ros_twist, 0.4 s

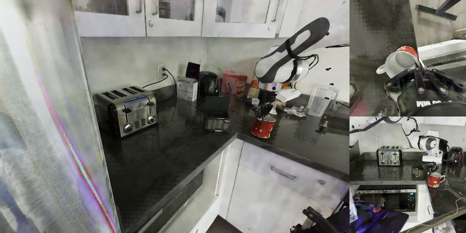R 593 -311 90, 0 0 -100, -20 98 0, 5. Camera 82 364 478, 82 -35 -45, -39 -92 1

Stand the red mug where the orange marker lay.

twist: {linear: {x: -0.004, y: 0.113, z: 0.014}, angular: {x: -0.05, y: 0.01, z: -0.48}}
gripper: {position: 0.000}
